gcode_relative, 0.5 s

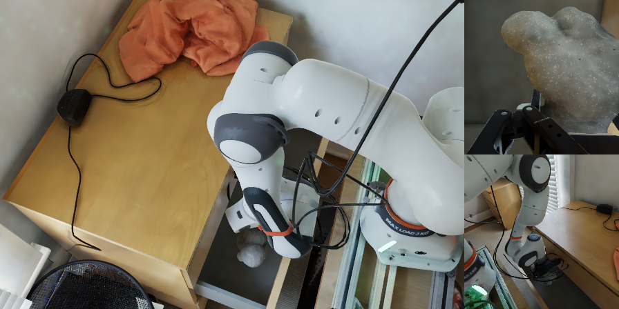R 290 22 -272, -2 1 -100, -100 4 2, 70. Camera 226 430 1001, 15 -44 -89, -94 -33 0

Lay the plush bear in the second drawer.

G91 G1 X0.3 Y0.5 Z-54.1 A0.0 B0.0 C0.0 S29.8
